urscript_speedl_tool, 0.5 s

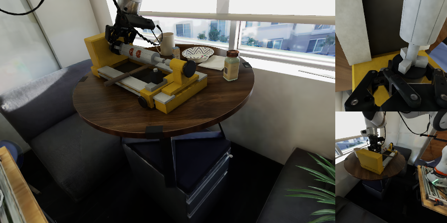R -255 260 835, -48 87 4, -65 -33 -68, 63. Camera 370, -7 60 79, 99 11 0

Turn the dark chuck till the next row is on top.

speedl(in_tool([-0.001, 0.000, -0.001, 0.01, -0.01, 0.00]), a=5)
rq_move(0)
